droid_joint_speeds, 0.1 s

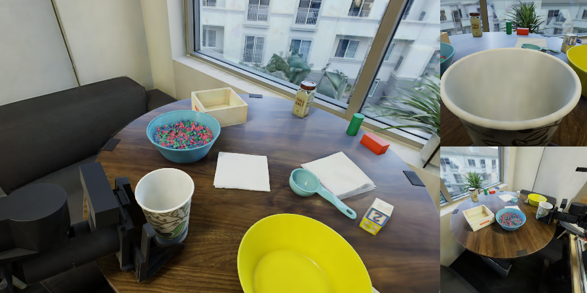R joints -3 120 35 73 1 0, 463 -29 9, 98 -7 -21, -7 -100 0, 74. Camera 368 -273 392, 51 61 -61, 79 -61 5

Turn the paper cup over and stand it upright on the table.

[0.00, -0.08, -0.05, -0.08, -0.01, 0.00, 0.00]
